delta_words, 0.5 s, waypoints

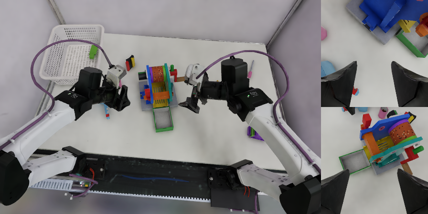R 93 598 370, -84 42 34, 26 -22 94, 85. L -143 699 401, 56 63 53, 77 -16 -62, 59. Camera 829, 1 89 46, 100 -1 0

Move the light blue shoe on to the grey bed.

R right 4 up 21 away 18 tipaway 3 cw 5 tipleft 2 open 1 L left 32 down 20 near 27 tipaway 4 ccw 29 tipleft 3 close 1
